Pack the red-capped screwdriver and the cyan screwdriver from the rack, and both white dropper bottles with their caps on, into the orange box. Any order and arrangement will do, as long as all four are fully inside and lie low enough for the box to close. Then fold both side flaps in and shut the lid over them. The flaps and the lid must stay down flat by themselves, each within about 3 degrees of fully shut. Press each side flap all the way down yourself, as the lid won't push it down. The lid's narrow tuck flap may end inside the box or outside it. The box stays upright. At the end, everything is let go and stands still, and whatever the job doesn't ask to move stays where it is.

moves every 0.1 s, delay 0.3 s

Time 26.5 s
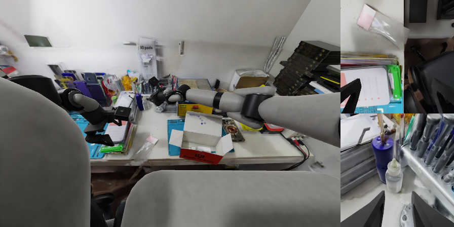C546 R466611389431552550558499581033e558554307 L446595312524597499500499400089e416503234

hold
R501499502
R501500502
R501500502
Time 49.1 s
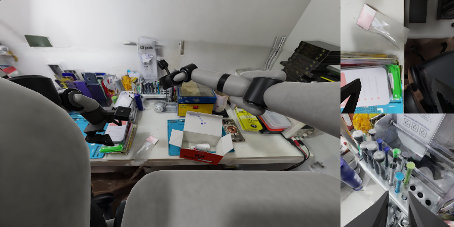C546 R483595404445559559573499569023e557544309 L446595312524597499500499400089e416503234

R484509506
R487506503
R493502501500499500495
R496501499500499500495
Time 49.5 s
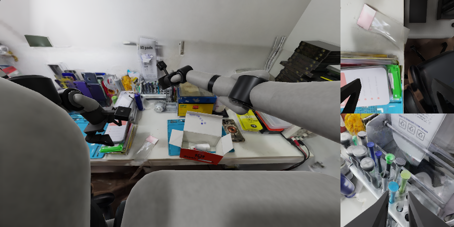C546 R479600410445558560573499569023e547544310 L446595312524597499500499400089e416503234

R498500499500499500490
R499500499500500500491
R498500498500500500492
R498499499500500500493
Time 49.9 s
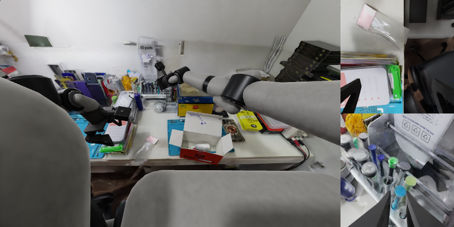C546 R478600410444558559573499569017e543543310 L446595312524597499500499400089e416503234

R499499499500500500495
R499500499500500500495
R499499500500500500505
hold
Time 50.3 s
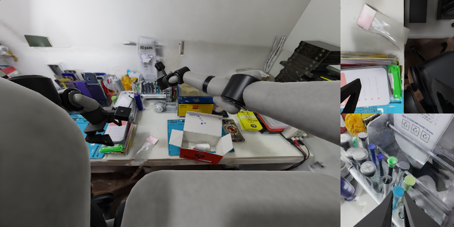C546 R478601410444558559572499569013e543543310 L446595312524597499500499400089e416503234

hold
R498499499
hold
hold
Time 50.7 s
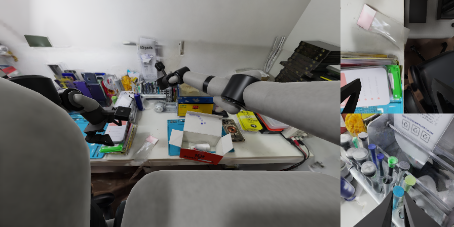C546 R478601410444558559572499569013e544543310 L446595312524597499500499400089e416503234

R500493500
R500488500
R499476500
R499464501
R503447498502499499500
R507438494501498498500
R519450474497495492500
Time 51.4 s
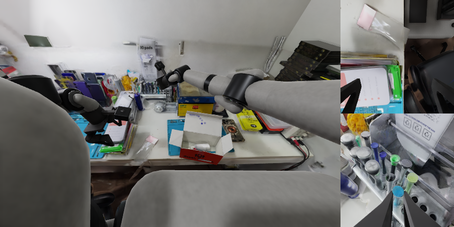C546 R478597409445560557572501569012e547541310 L446595312524597499500499400089e416503234

R536467459494494486500
R545477450493492484500
R546479449494492484500e548474486
R545481447493492483500e542474484
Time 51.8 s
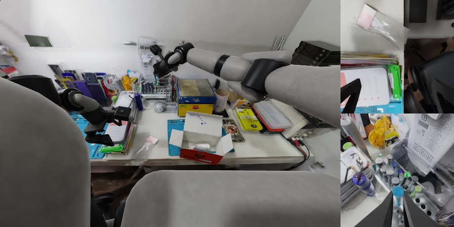C546 R478576397444566550566498576012e557531308 L446595312524597499500499400089e416503234

R541486444492492484500
R541491443493491484500
R540499441492490484500
R540506441491491484500
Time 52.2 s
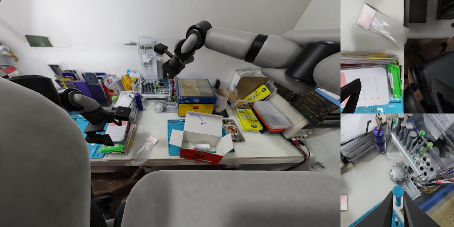C546 R494570375456582536554493584012e574521303 L446595312524597499500499400089e416503234

R539509442492491484500
R538514441491491484500
R538517442491491485500
R538517444492491485500
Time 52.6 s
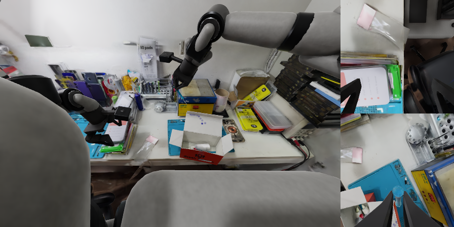C546 R508573350471594520540492592012e583512295 L446595312524597499500499400089e416503234

R538517444493491484500
R531520454494493487500e505483482
R525524464495495490500e501486486
R514518483498497495500
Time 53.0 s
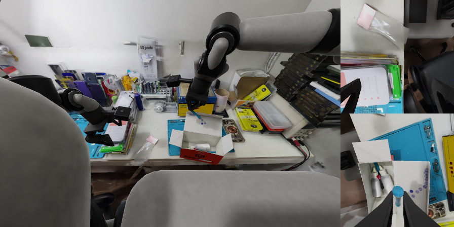C546 R519580329488599506527497596012e588508289 L446595312524597499500499400089e416503234

R505512495
R501505503
R501502501e498496498
Re498494497
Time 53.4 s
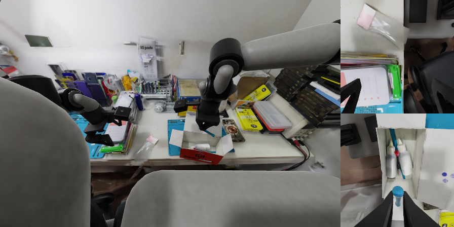C546 R528589316501600500520500598012e589505285 L446595312524597499500499400089e416503234

R502498502
R501498502
R501498502
hold
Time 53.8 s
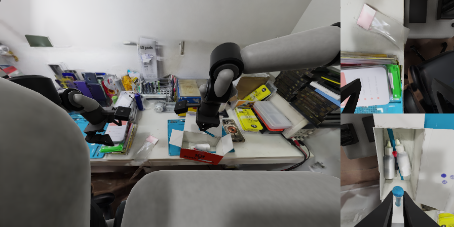C546 R529590316501600500520500598012e589504285 L446595312524597499500499400089e416503234

hold
hold
hold
R500508500
